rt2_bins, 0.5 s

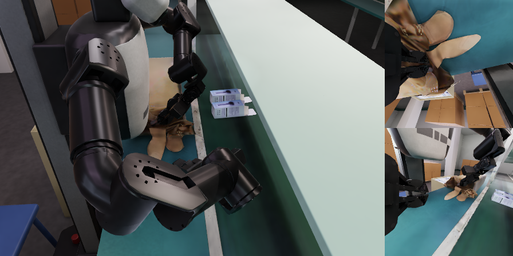R 175 -121 170, -42 78 -47, 39 -31 -87, 3. L 111 262 87, -62 22 -75, -69 29 66, 1. Camera 181 -809 818, 6 81 -58, 100 -7 0

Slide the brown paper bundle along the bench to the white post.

0 128 128 128 128 128 128 246 129 132 130 128 127 128 245
